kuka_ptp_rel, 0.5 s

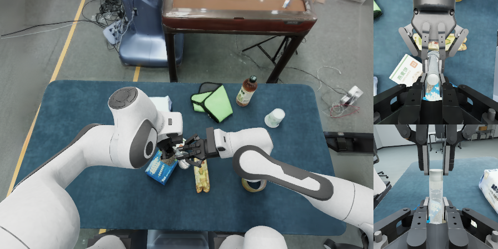R joints 88 -79 -107 -156 -22 151 -129, 367 -30 161, -8 94 -34, 99 5 -9, 20. L joints -6 -15 -23 -145 -28 131 32, 371 -4 225, -7 -26 -96, -99 -5 9, 19. Camera 174 -60 918, 38 0 -92, 0 -100 0

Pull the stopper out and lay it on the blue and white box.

R: GRIP(0.1)
L: PTP_REL {A1 1.03, A2 -2.12, A3 0.29, A4 1.31, A5 0.41, A6 -3.59, A7 -0.04}
L: GRIP(0.3)
